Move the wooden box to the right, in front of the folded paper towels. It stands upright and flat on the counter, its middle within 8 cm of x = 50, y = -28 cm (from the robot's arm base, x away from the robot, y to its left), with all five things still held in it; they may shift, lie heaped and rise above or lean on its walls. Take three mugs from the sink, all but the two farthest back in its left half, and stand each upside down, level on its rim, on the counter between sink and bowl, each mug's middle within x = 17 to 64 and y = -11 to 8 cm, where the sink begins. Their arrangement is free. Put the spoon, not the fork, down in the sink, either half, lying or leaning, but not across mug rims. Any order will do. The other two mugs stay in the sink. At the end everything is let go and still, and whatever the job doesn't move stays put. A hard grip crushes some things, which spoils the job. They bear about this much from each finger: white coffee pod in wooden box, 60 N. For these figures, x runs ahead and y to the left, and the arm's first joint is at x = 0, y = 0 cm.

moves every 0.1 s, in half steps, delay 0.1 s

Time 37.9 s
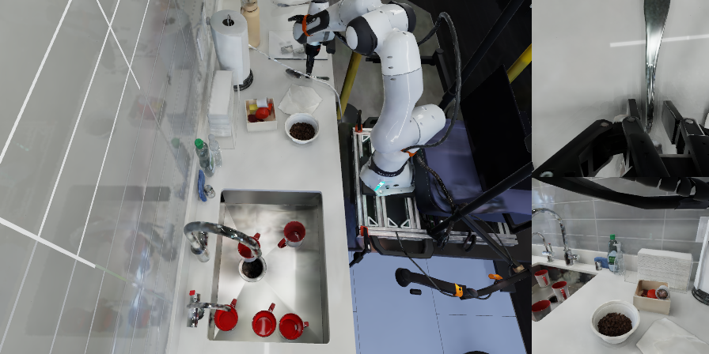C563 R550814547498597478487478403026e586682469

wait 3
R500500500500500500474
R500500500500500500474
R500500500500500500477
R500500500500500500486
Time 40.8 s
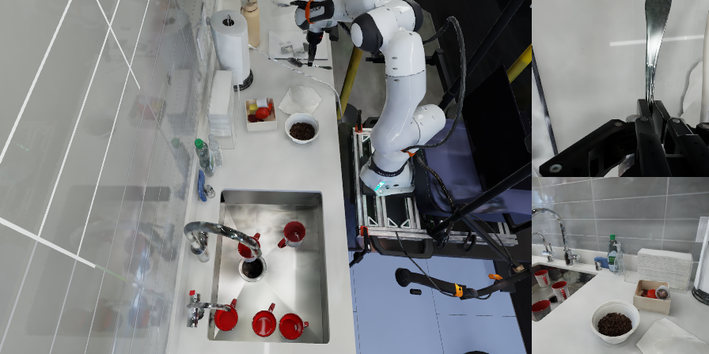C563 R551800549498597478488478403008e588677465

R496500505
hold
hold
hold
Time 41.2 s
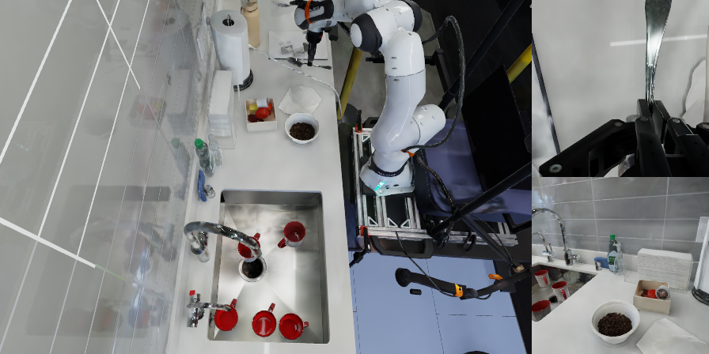C563 R551800550498597478488478403008e588677466

hold
hold
R494456482
R487410469
R483400441
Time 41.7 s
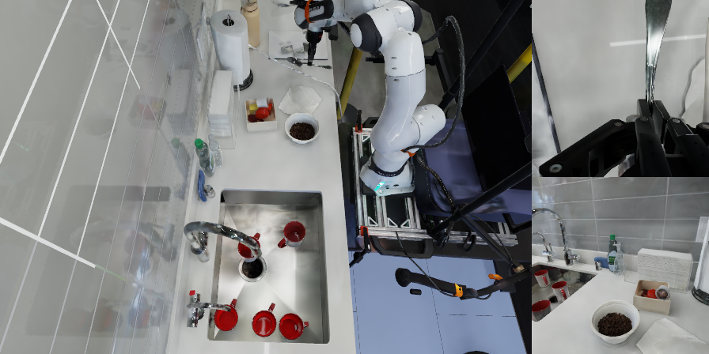C563 R550798550498597477487477403008e588677465

R481404419
R485426399
R496456410
R501478403502498501492
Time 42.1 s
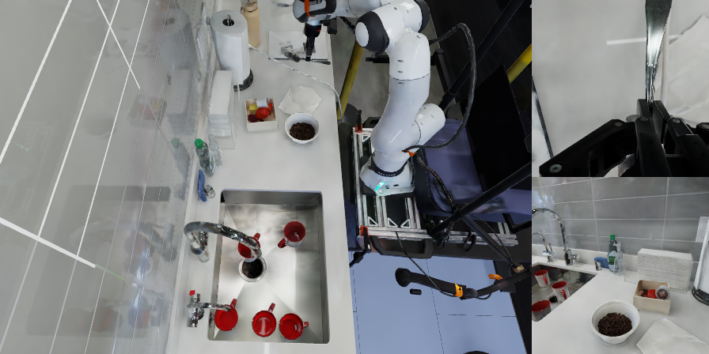C563 R546786543498597477487477403008e589669458

R501490397
R500498390506498500492
R499496407508500501492
R498494404508500501492
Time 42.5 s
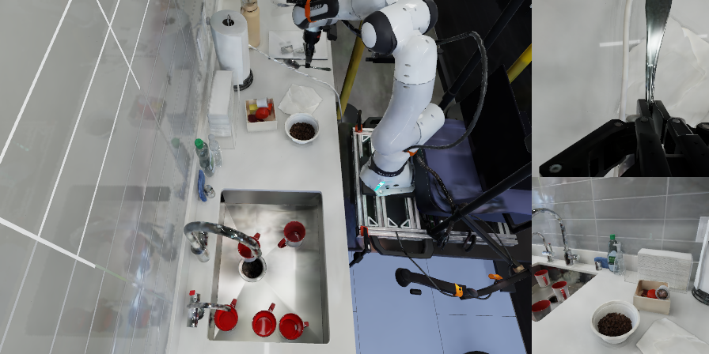C563 R545785530499597476488476404008e590664451

R498492400507500503492
R498492393509498504492
R500492409509500504492
R499492407509500504492
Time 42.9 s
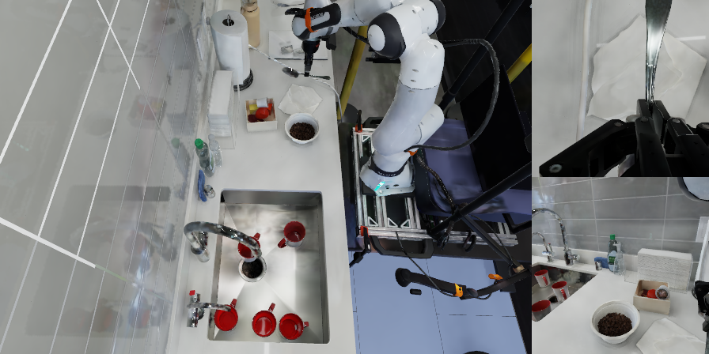C563 R543785518500597477488477403008e592659443

R499492402507500503492
R497494395507500503492
R500494411507500503492
R498494410508500506492
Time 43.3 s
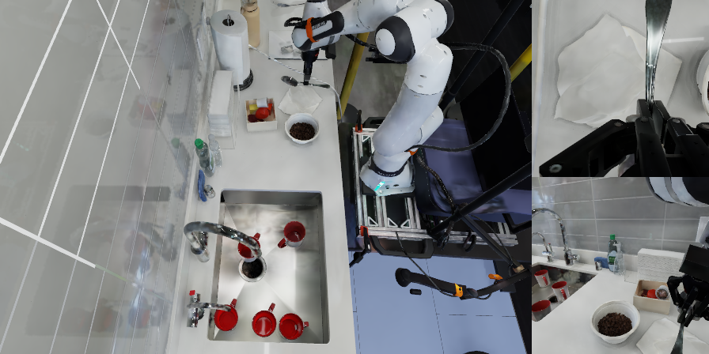C563 R542786506500598478489478403008e595655436

R497494406508500506492
R495496396508500506492
R495494412507502505492
R493496411507502505492
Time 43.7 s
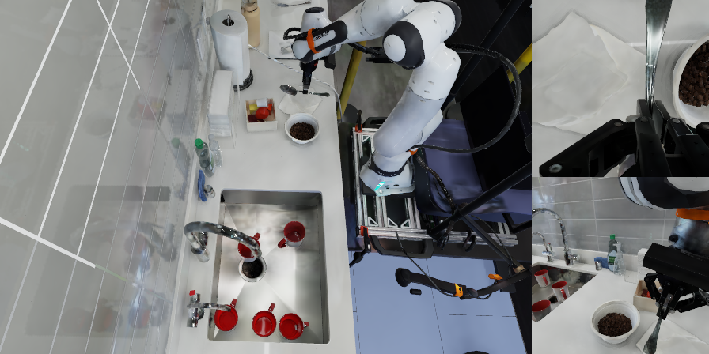C563 R540786494501598480490480403008e597652429

R492496408508502507492
R490498399508502507492
R492498415506502507492
R491498410508502507492
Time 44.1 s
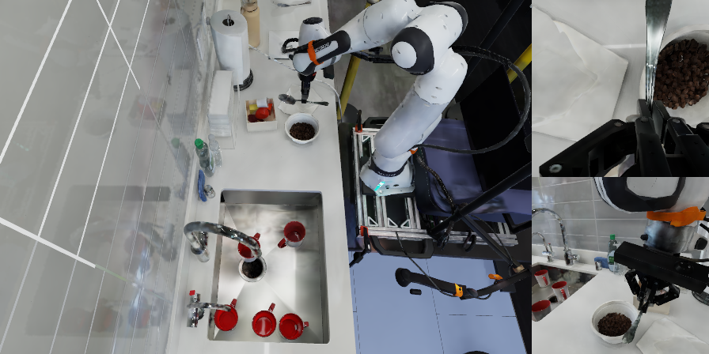C563 R538787482502598481491481402008e600651423

R490500409510502508492
R487502400510500508492
R491500416508500507492
R492500415508500507492
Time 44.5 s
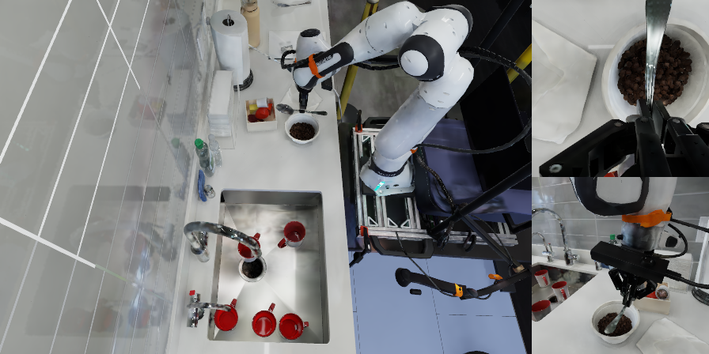C563 R536788470502599484493484402008e602649417

R490502414510502508492
R487506406510502508492
R491504421508502507492
R492504419508500507492
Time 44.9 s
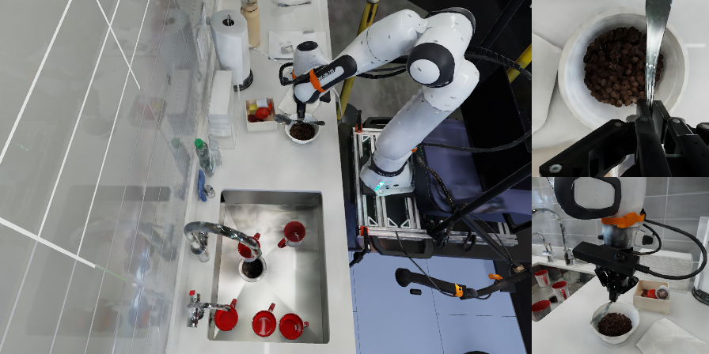C563 R533789458503599486495487401008e604649412

R490504418510500508492
R487508410510500508492
R492506425508502507492
R492506423508502507492
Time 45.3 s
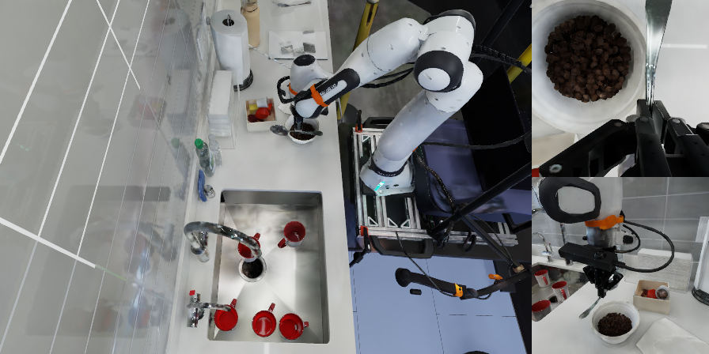C563 R530791446503599489497489401008e605649408

R491506423508502507492
R487508415510500508492
R492506430508500507492
R493506428508500507492
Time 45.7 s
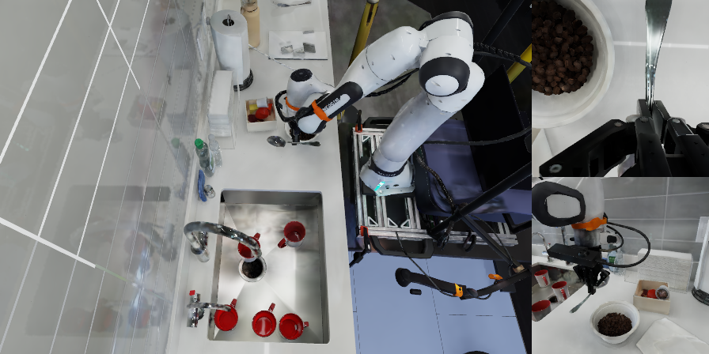C563 R526793434502600492498492400008e605649406

R493508428508502507492
R490510418508502507492
R492508434508502507492
R491510432506500507492
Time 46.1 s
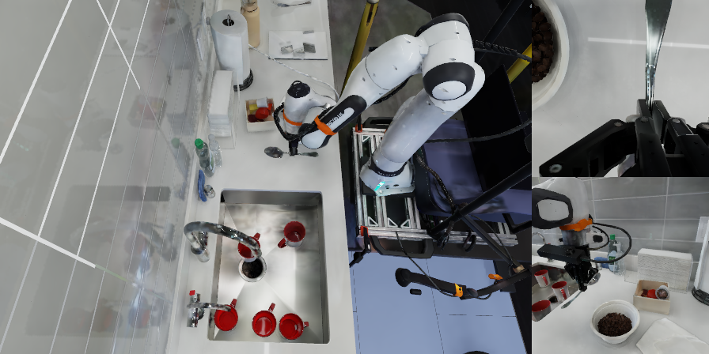C563 R524794422502600496500496400008e605649403

R490514429507500505492
R485518420507500505492
R489516437507500505492
R485522436507498505492
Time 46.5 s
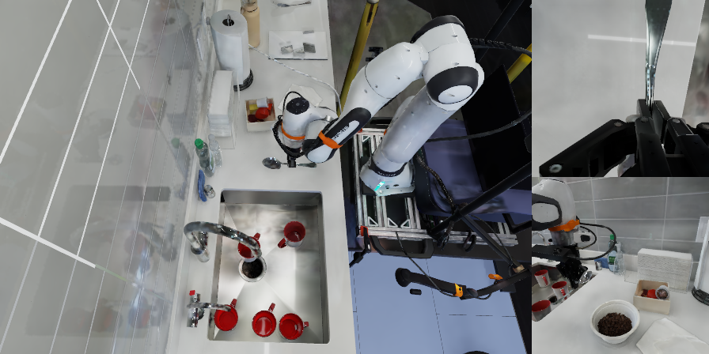C563 R522796410501600498501498400008e604649401

R480526433507498505492
R475532423507498503492
R478528437
R476538438503498503492
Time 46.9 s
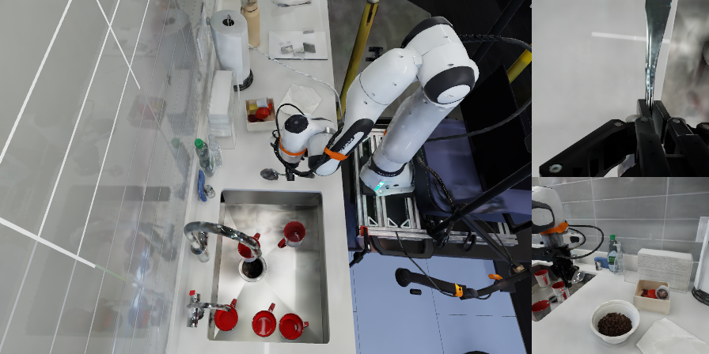C563 R520799400501600503503503400008e599650402

R472548441503498503492
R472560432505496504492
R479552442
R479562440500498500492
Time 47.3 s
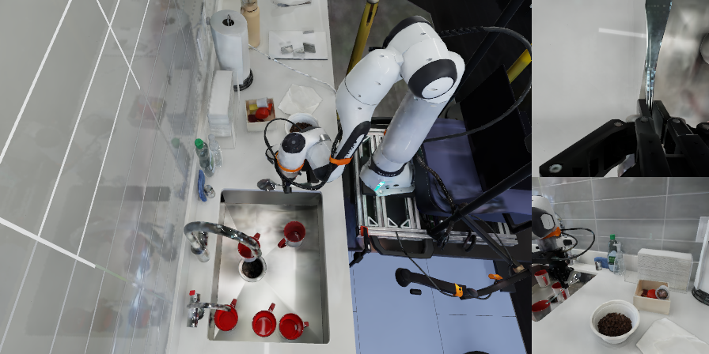C563 R516804392499600509506509401008e589652407

R478570443500498500492
R477580441504496500492
R484568450
R486574455503498497492
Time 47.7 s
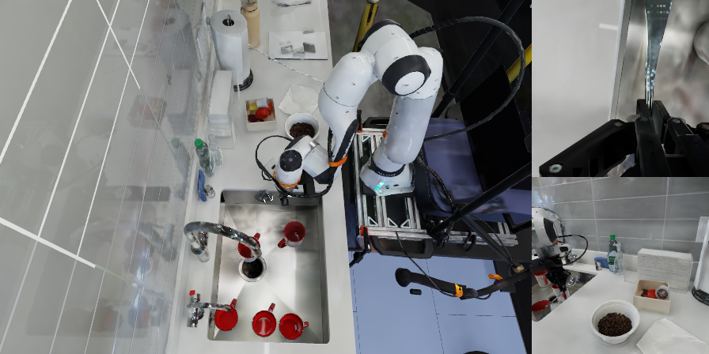C563 R513813384498599511508511401008e575657411

R484578461505496498492
R481586462509496499492
R488574467507496499492
R486578466507496499492
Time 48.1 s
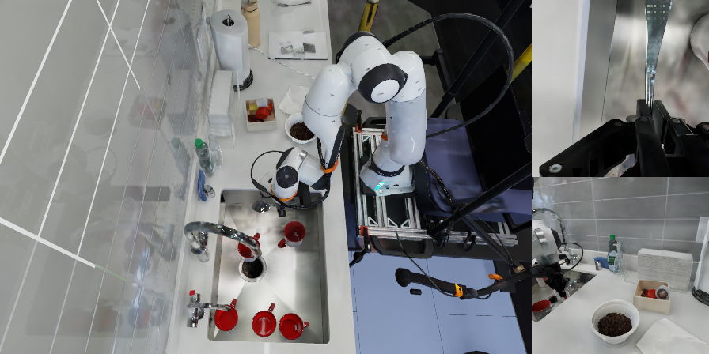C563 R511824378498599514509514401008e563665410

R483582467507496499492
R481590468509494499492
R485574472507496499492
R482576480
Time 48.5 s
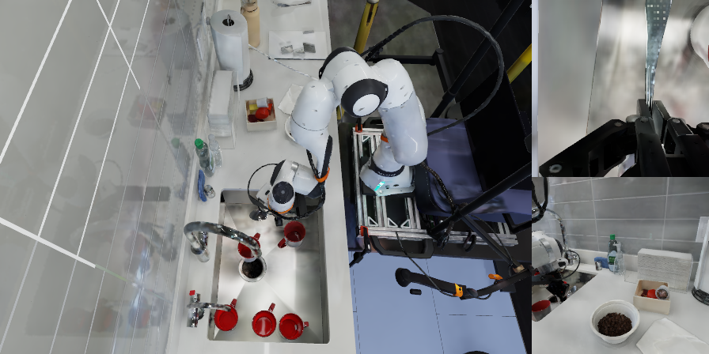C563 R508835374498598518511518402008e553674407

R479572489
R477568497
R481562499
R487552495
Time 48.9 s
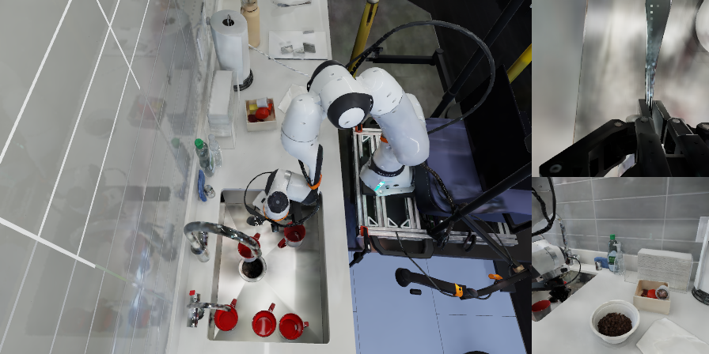C563 R504844373498598520512520403008e546683404

R492534493
R499528491
R504524491
R506522492
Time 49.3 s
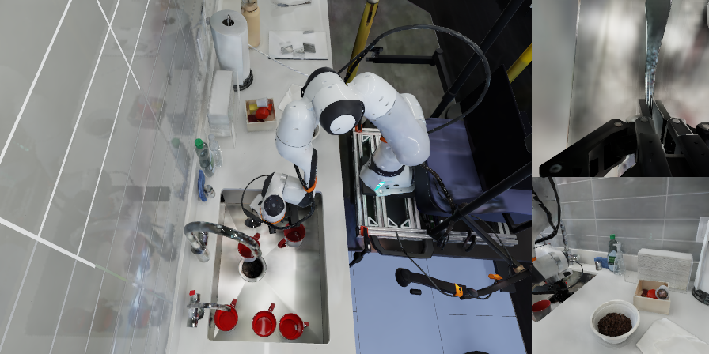C563 R502850373499598520512520403008e542688403

R507522492
R507522492
R507522492
R508520490
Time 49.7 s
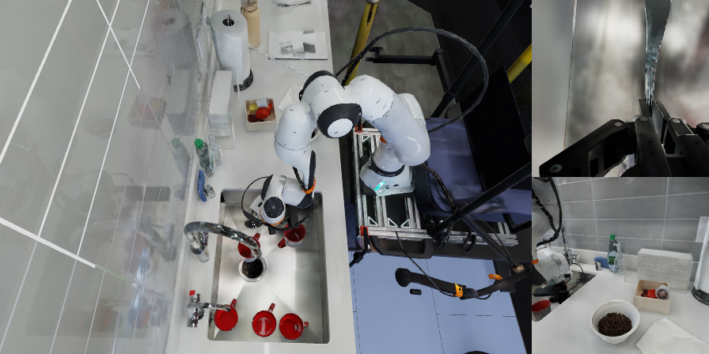C563 R502853373498598521512521403008e541691402

R508514490
R508508490
R508504490
R508502490
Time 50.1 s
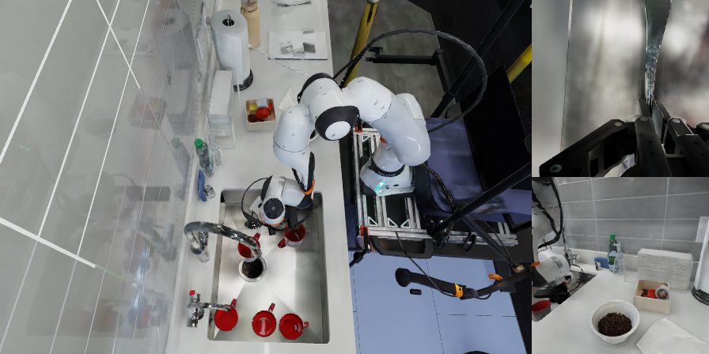C563 R502855373499598521512521403008e540692402

R509500493
R510498496
R509498499
R508498501
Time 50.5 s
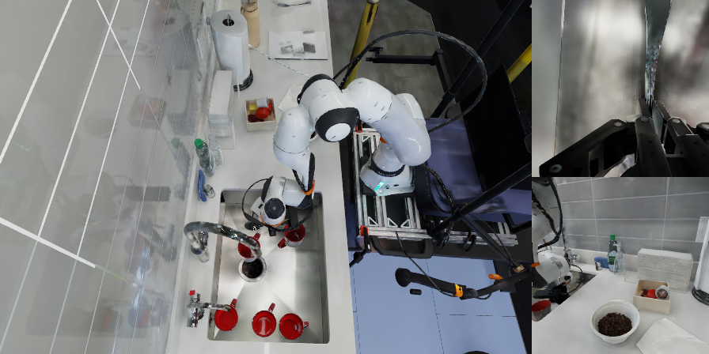C563 R502856372498598520512520403008e540693401

R506496502
R503496503
R501496503
R499494502
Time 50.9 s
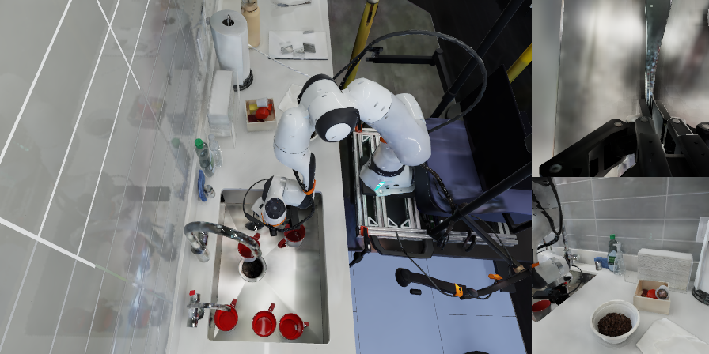C563 R503856372498598519512519403008e540692401

R499494502
R499494502
R499494502
R499494502
R499496502
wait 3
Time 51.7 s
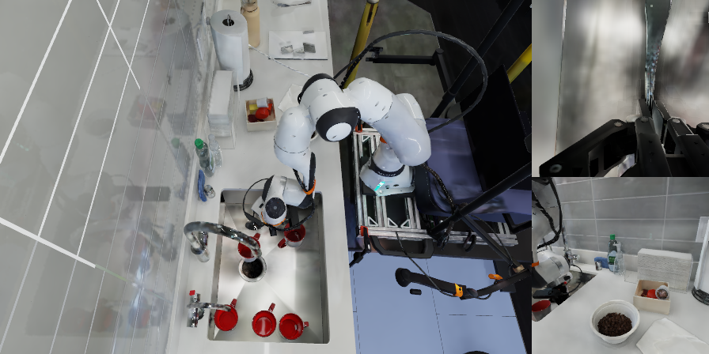C563 R503855372498598519512520403008e541692401

hold
R502502501500500500516
R500502500500500500516
R500500500500500500516
R500500500500500500508
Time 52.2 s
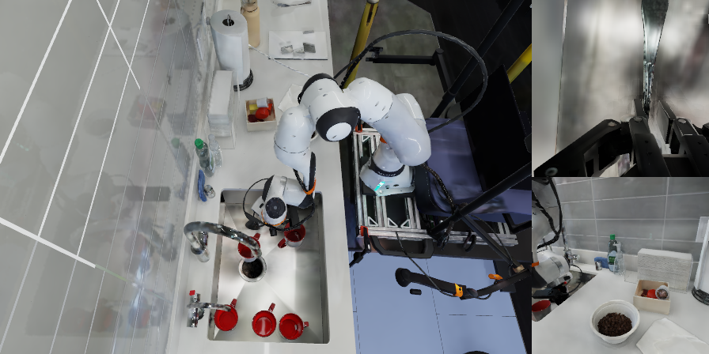C563 R503855372498598519512520403020e541692401

hold
hold
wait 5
R502454490
R503408482
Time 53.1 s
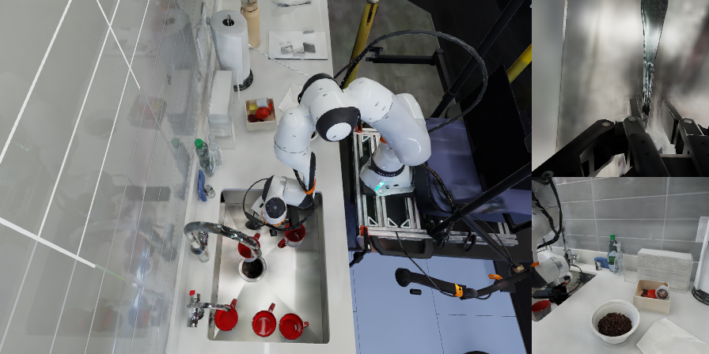C563 R503855372498598519512519403024e541691401

R505370467498498499500
R507348462
R495370455493490495514
R483402447488486493514
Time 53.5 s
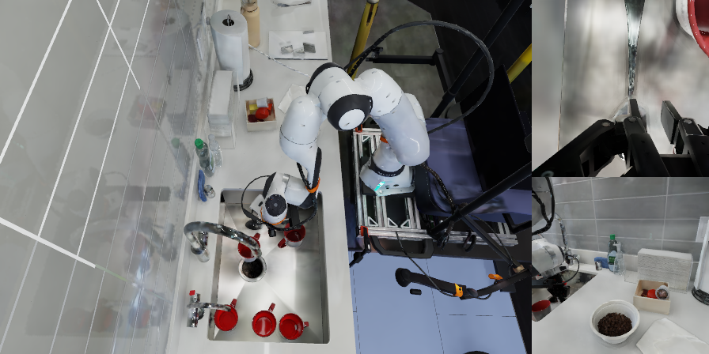C563 R501840366496599517512517402025e547682403

R474434448485484489511
R444446451479482487500
R415442450475480488500
R409454454477484488500
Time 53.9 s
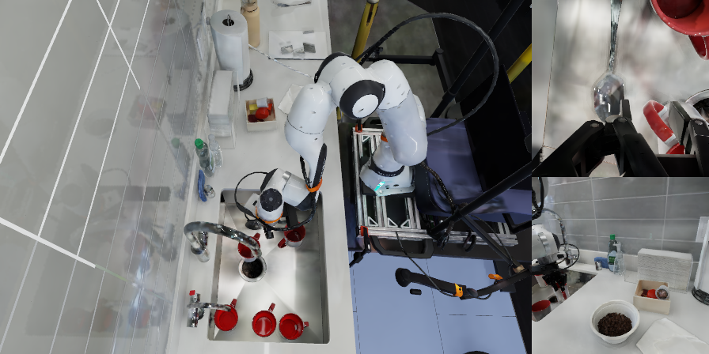C563 R496827358497600509519509402038e552675407

R422474459480486490500
R445496460483490489500
R462508461485492489500
R470512462487492490500
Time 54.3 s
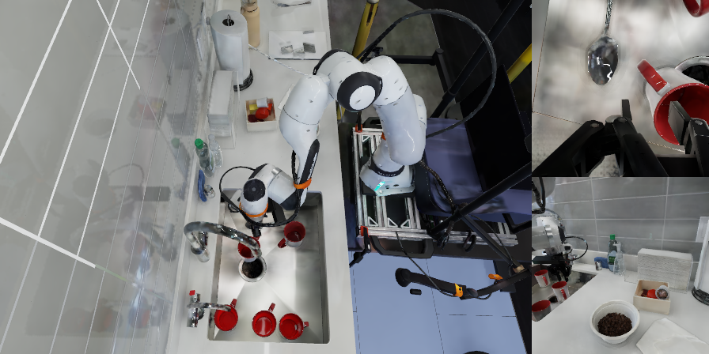C563 R485820356497600501525502403038e551676412

R474510468489494491500
R475506470491494490500
R476504473491496490500
R475502472490496492500
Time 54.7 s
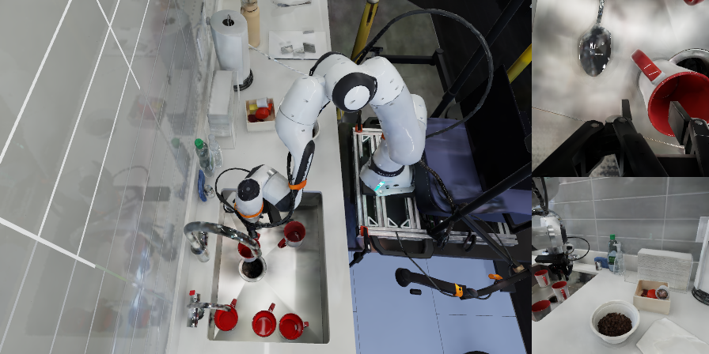C563 R482821353499600498527499404038e549679413

R478504476490496492500
R483506478490496492500
R489506480493496491500
R492506482493498491500
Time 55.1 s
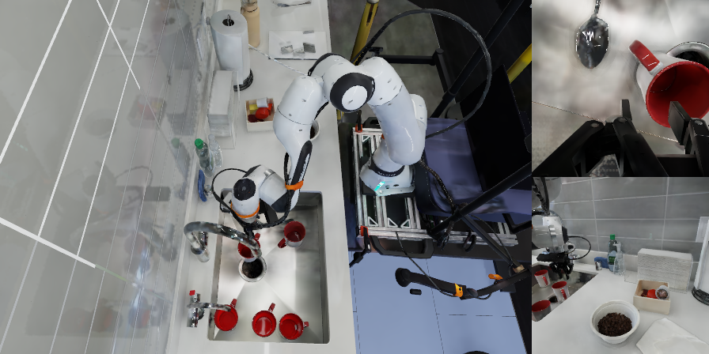C563 R479820352499600496528497404038e548680413

R494506482495498491500
R496506483494498493500
R496506483494498493500
R495506485494498493500
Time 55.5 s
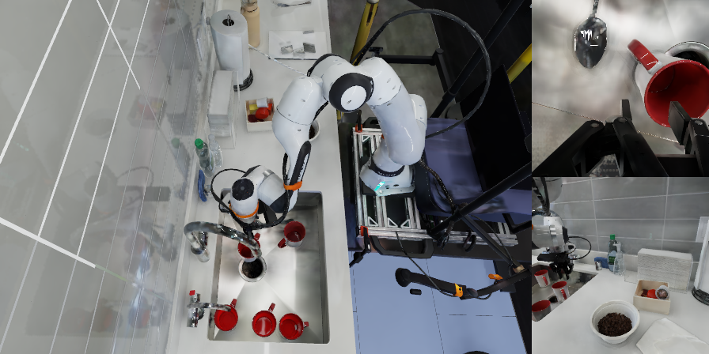C563 R479820351500600495528496404038e547681414

R496504490
R498504495
R498502499
hold
